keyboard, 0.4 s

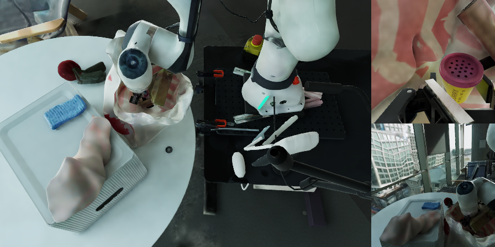R -168 746 526, -13 90 42, -30 37 -88, 56. Camera 777, 0 89 45, 100 0 0

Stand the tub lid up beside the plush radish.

> s1 x1
